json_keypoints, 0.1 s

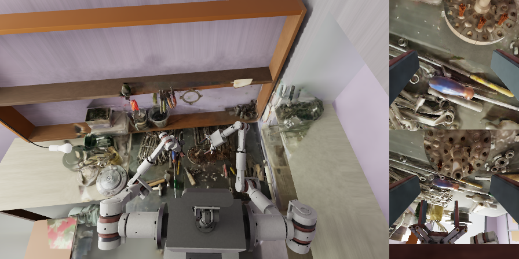R 528 -2 142, -7 63 -77, -94 -31 -17, 78. L 531 139 111, 23 -27 -94, -91 -39 -11, 78. Camera -122 29 1351, 55 2 -83, 2 -100 -1
{"right": {"points": [536.3, -77.9, 234.8, 574.0, 13.0, 150.5, 482.6, -17.2, 133.7]}, "left": {"points": [503.8, 170.9, 223.3, 486.1, 119.8, 105.4, 575.9, 158.0, 116.2]}}

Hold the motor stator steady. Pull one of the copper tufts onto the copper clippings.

{"right": {"points": [536.3, -77.9, 234.7, 573.9, 13.0, 150.4, 482.5, -17.1, 133.6]}, "left": {"points": [490.1, 131.5, 212.6, 467.5, 81.0, 95.3, 562.2, 103.3, 108.6]}}
